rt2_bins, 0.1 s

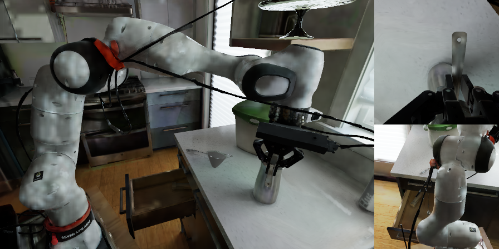R 483 -425 176, -3 2 -100, -33 94 3, 17. Camera 2 -576 546, 61 66 -44, 73 -68 -1

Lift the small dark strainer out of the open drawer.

0 128 128 128 128 128 128 244
